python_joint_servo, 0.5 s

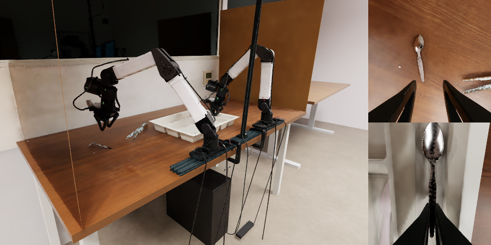R joints 21 92 46 -27 4 16, 298 -146 36, 29 4 -96, 7 -100 -2, 9. L joints 35 124 106 -57 4 11, 399 520 98, 24 8 -97, 40 -91 2, 42. Camera -530 913 428, 69 -66 -31, -69 -72 0
right.servo_j([0.367, 1.603, 0.807, -0.474, 0.078, 0.277])
right.gripper.move(0.009)
left.servo_j([0.606, 2.156, 1.844, -0.989, 0.067, 0.196])
left.gripper.move(0.042)

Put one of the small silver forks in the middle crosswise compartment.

right.servo_j([0.376, 1.623, 0.802, -0.463, 0.097, 0.299])
right.gripper.move(0.000)
left.servo_j([0.613, 2.168, 1.873, -0.980, 0.049, 0.189])
left.gripper.move(0.043)
